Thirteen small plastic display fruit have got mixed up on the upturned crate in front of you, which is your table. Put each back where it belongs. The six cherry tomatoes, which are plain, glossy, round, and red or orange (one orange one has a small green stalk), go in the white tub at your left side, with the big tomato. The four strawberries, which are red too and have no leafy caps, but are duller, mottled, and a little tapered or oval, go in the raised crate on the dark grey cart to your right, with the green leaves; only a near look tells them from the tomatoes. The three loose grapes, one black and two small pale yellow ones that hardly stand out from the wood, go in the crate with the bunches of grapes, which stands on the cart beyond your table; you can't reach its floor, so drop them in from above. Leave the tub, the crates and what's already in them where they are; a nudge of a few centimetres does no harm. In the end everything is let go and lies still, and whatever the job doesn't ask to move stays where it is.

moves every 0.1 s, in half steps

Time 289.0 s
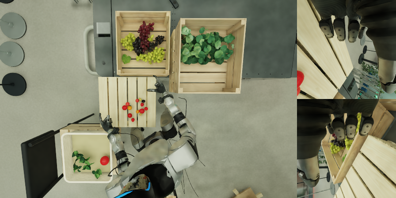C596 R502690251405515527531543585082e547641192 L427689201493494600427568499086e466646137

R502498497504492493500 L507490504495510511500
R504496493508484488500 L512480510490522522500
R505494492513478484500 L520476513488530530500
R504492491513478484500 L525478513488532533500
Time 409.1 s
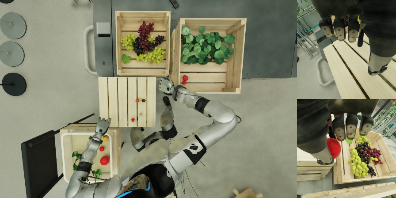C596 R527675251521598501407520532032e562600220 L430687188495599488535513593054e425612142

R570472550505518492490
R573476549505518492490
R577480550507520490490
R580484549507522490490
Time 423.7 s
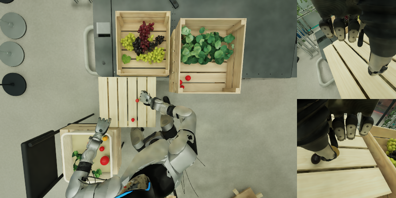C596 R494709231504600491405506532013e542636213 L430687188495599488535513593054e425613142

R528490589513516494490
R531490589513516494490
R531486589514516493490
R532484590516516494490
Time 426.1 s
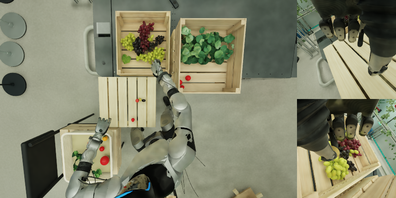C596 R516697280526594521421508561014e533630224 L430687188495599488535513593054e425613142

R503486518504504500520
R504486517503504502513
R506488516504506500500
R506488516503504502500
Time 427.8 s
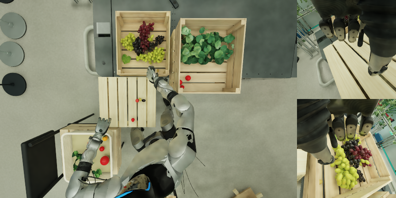C596 R507699270525594523411513543027e537630223 L430687188495599488535513593054e425613142

R455512433497468493540
R457512430497468493540
R460510429497468493531
R460508429497468493517
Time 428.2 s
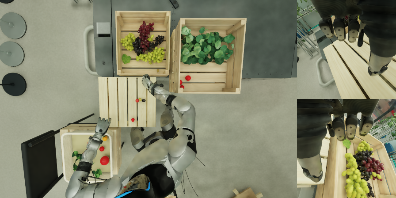C596 R500701258524593526405518526076e538631222 L430687188495599488535513593054e425613142

R461508427497468493507
R461508427497468493500
R460508422497470493500
R461506420496470495500
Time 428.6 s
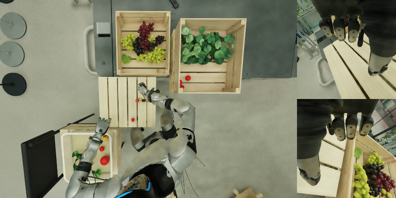C596 R494702247524593528403522509079e538632221 L430687188495599488535513593054e425613142

R461504420496470495500
R464504420496468495500
R465504418496468495500
R464502420496468495500
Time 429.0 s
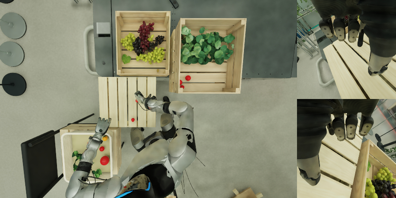C596 R489703234522593530404526492079e536633220 L430687188495599488535513593054e425613142

R465502418498470496500
R465500418498470496500
R468500417498468496500
R469498416496468495500
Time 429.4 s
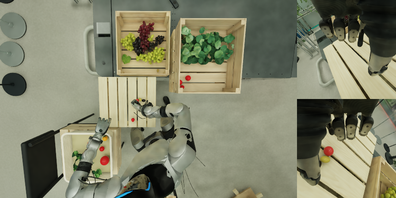C596 R483704221520592533407529476079e533635219 L430687188495599488535513593054e425613142

R471498415496468495500
R471496415496468495500
R474496414498468496500
R474494414498468496500
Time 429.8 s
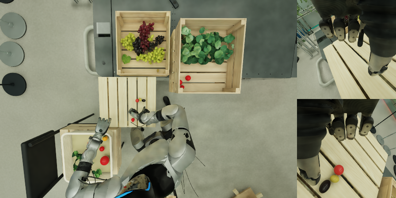C596 R479703208518592535414532461079e529637217 L430687188495599488535513593054e425613142

R477494421498470496500e459504493
R479492429497474498500e460502496
R488496437495480497500
R496498455497488498500
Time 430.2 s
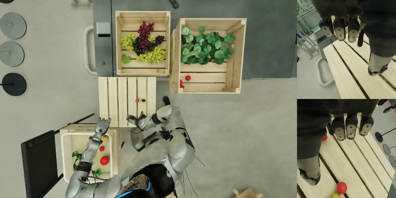C596 R476703199515592537421534449079e523637216 L430687188495599488535513593054e425613142

R494496461496488500500
R492496464497488501500
R491494463497488501500
R493494467498490499500
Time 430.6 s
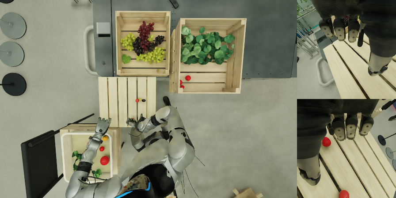C596 R475703195514592537423534446079e522638215 L430687188495599488535513593054e425613142

R493494470498490499500e479498499
R493494470497490501500e478498498
R495496468496492500500
R498498470496494500500
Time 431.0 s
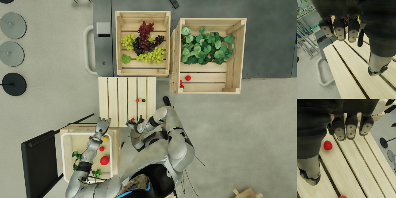C596 R474702192513592538426535442079e519637215 L430687188495599488535513593054e425613142

R495496478497494501500
R496496483
R496496483
R498496484
R497496486
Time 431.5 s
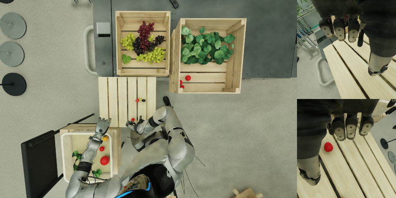C596 R474702191513591538427535442079e518638214 L430687188495599488535513593054e425613142

R497496486
R499498487
R498498492
R499498494
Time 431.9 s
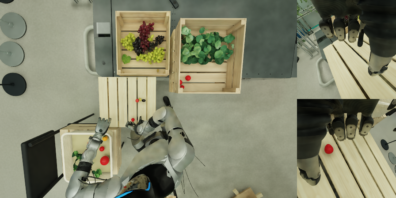C596 R474702190513592538427534441079e518638214 L430687188495599488535513593054e425613142

R500500496
hold
hold
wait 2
R486516510
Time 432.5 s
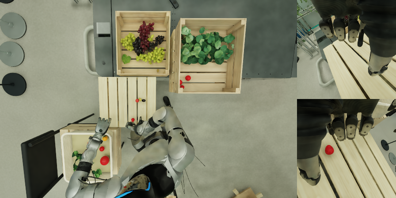C596 R474702189512592537427534440079e517638214 L430687188495599488535513593054e425613142

R474530521
R473544528
R476548530
R488546523
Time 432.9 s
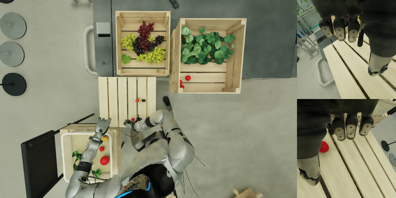C596 R469709192511592537428533439079e514639210 L430687188495599488535513593054e425613142

R498542518
R502534511
R501526510
R503516509
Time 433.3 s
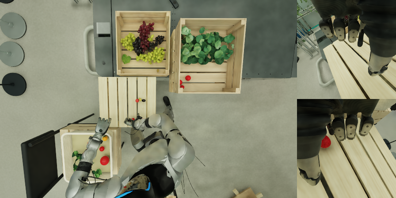C596 R469715193513592536427533440079e512640205 L430687188495599488535513593055e425613142

R505510508
R511506509
R520504513
R526500515
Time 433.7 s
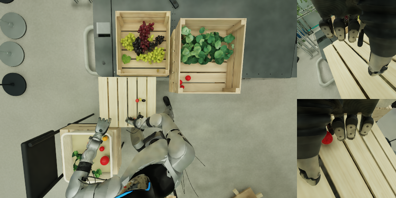C596 R471716194514592536427534441079e513641205 L430687188495599488535513593055e425613142

R526498512
R526498512
R526498512
R524498511
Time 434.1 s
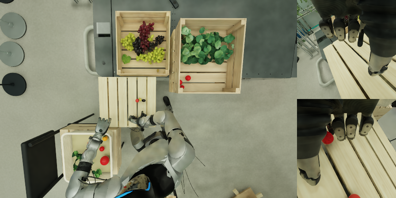C596 R476716197513592536427534441080e518640209 L430687188495599488535513593055e425613142

R521500509
R516500505
R511500505
R502466501494504501500
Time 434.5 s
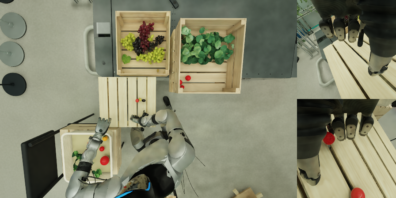C596 R479716198513592536427534441080e520640210 L430687188495599488535513593055e425613142

R498432496489508502500
R492428478477512506500
R491442463469516508500e512482529
R485466457471516508468e505496508
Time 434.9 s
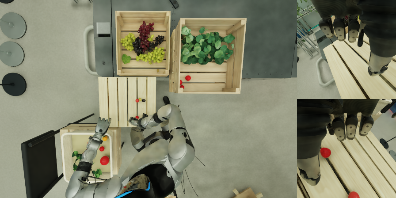C596 R479705195512596525423525441080e523637217 L430687188495599488535513593055e425613142

R488482459475516505468
R493494467482514503487
R487496472485510505500
R488500478491506503500
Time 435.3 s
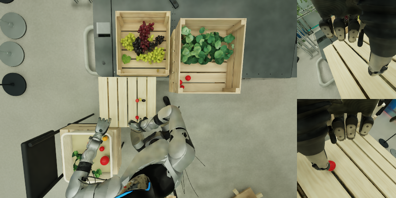C596 R477703187511599511418515445049e524638216 L430687188495599488535513593055e425613142

R493504486493506503500
R495504490496506502500
R495502490496506502500
R493502488
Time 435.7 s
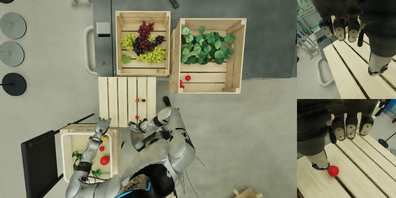C596 R476704184510599508416513447049e524639213 L430687188495599488535513593055e425613142

R495502490496504502500
R496502495
hold
hold
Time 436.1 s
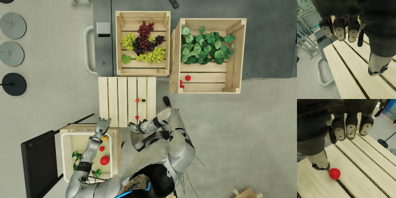C596 R476704183510599506416511448049e524640212 L430687188495599488535513593055e425613142

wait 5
R499518521
R498536539
R500552545
R498556539
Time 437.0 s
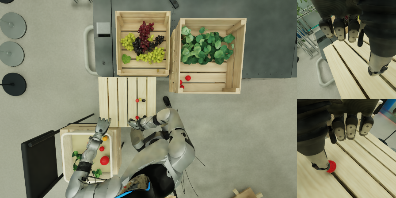C596 R475709188509599505415510448049e523640212 L430687188495599488535513593055e425613142

R502552527
R508550517
R508540510
R508532510
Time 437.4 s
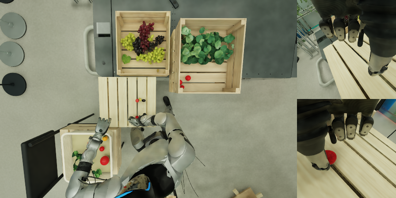C596 R475717189508600505415510448049e519642206 L430687188495599488535513593055e425613142

R507522507
R507516504
R507512504502498497484
R505510503502498497484
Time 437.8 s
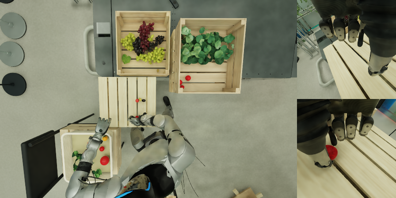C596 R475720190509599506415511448037e517642202 L430687188495599488535513593055e425613142

R506508502501498498462
R506506502499500497468
R506504502501500498480
R506504502502500497480
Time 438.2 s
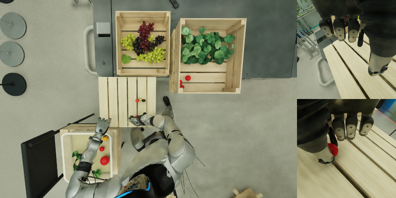C596 R475720190509599506415510448024e517642202 L430687188495599488535513593055e425613142

R506504502502498497480
R506486502
R506468502
R499436494
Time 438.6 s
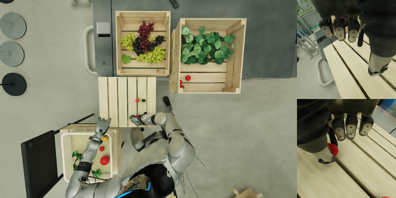C596 R477718192512599507415514449024e519642207 L430687188495599488535513593055e425613142

R488414485497498505490
R486434481496498507490
R488464482497498505490
R490488493
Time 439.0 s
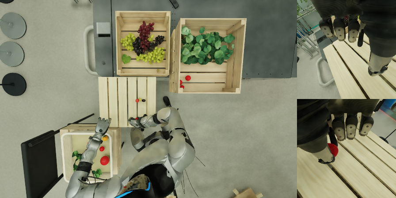C596 R476709190511599505415513448024e523639213 L430687188495599488535513593055e425613142

R492494502
R492496505
R492496505
R493496503
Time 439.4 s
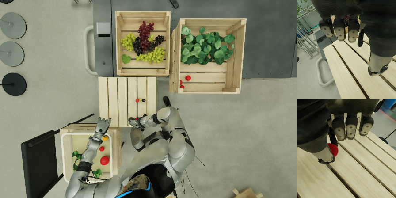C596 R476709190511599506415513448024e523639214 L430687188495599488535513593055e425613142

R496498502
hold
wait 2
R518494521498504499490
R537488543496510495490
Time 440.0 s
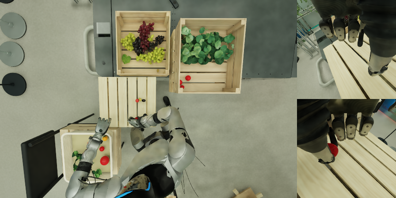C596 R477708193511599506415512449024e524638215 L430687188495599488535513593055e425613142

R546480551494514494490
R545474545492514495490
R545470541493514496490
R545468541494514494490
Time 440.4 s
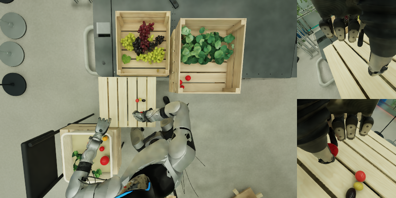C596 R486704203514599504411515456024e533632222 L430687188495599488535513593055e425613142

R545466541494514494490
R546464544494514494490
R548462540494514494490
R546460536494514494490
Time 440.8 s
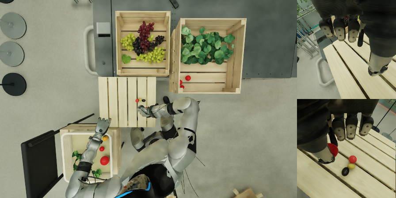C596 R495698212519598501409518464024e541624227 L430687188495599488535513593055e425613142

R547460538496516495490
R547460538496516495490
R547460538497516493490
R550458537497514493490
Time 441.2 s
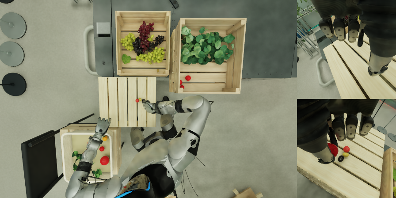C596 R503691219522598499406521471024e547616228 L430687188495599488535513593055e425613142

R551460535497516493490
R553460536497516493490
R553462536497516493490
R554462537497516493490
